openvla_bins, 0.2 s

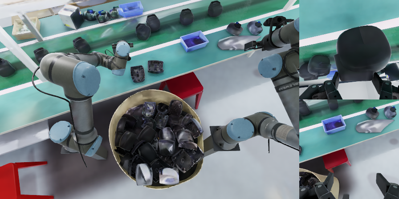R 539 -261 874, -1 -4 100, 100 -1 0, 88. L -196 -392 1210, -17 -36 92, -98 11 -14, 70. Camera 1098, 0 -43 -90

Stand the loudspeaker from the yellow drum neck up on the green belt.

128 128 128 128 128 128 255 80 93 161 139 105 125 88
